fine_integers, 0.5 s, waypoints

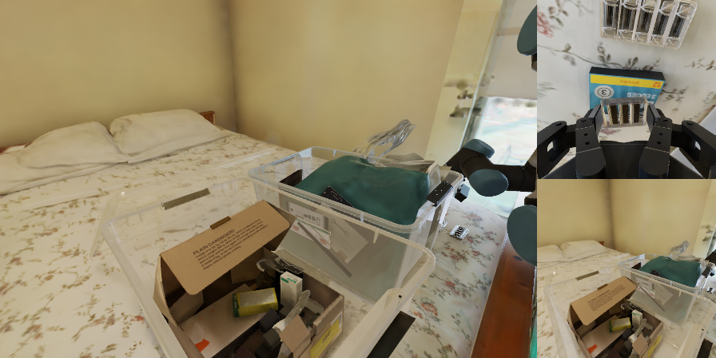R 453 -222 45, 44 8 -89, -14 99 2, 48. Camera 187 765 561, 68 -60 -42, -67 -74 -1
45312,-22175,4508,-1865,26696,678,4815

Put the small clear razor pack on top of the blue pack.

45329,-22141,4036,-1872,26700,660,793
